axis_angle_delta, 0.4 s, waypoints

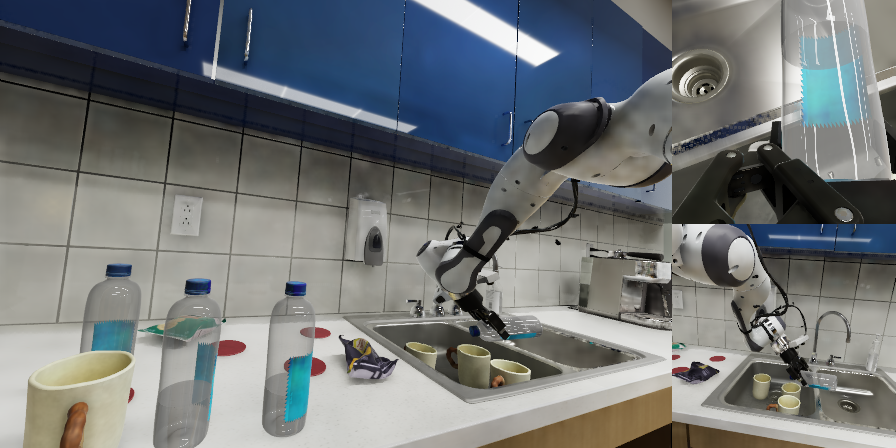R 598 -375 36, -25 -68 -69, -94 35 -1, 67. Camera 32 441 271, 91 -40 6, -40 -91 8

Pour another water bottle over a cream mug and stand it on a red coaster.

position: 0.0 0.7 5.5; rotation: 0.95 -0.33 0.02 24.2; gripper: 2.8
